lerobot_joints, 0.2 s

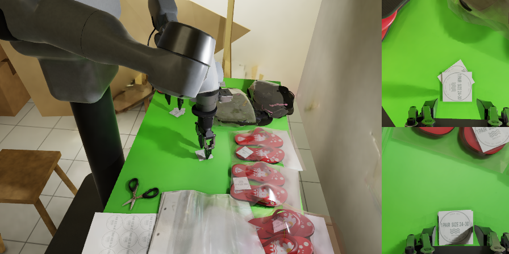R joints 19 74 -91 93 149 -24 54, 358 6 16, 0 0 -100, 44 -90 0, 56. L joints 24 -21 54 -126 -149 -28 -66, 213 222 46, 1 0 -100, 84 -54 0, 58. Camera 417 -737 748, -11 76 -64, 99 14 0
{"right_j1.pos": 18.6, "right_j2.pos": 74.1, "right_j3.pos": -91.3, "right_j4.pos": 93.1, "right_j5.pos": 149.2, "right_j6.pos": -24.3, "right_j7.pos": 53.5, "right_grip.pos": 63, "left_j1.pos": 24.0, "left_j2.pos": -21.0, "left_j3.pos": 53.5, "left_j4.pos": -126.0, "left_j5.pos": -148.6, "left_j6.pos": -28.4, "left_j7.pos": -65.7, "left_grip.pos": 65}

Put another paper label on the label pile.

{"right_j1.pos": 19.9, "right_j2.pos": 73.6, "right_j3.pos": -90.7, "right_j4.pos": 94.5, "right_j5.pos": 150.4, "right_j6.pos": -24.4, "right_j7.pos": 54.5, "right_grip.pos": 63, "left_j1.pos": 24.0, "left_j2.pos": -21.0, "left_j3.pos": 53.5, "left_j4.pos": -126.0, "left_j5.pos": -148.6, "left_j6.pos": -28.4, "left_j7.pos": -65.7, "left_grip.pos": 65}
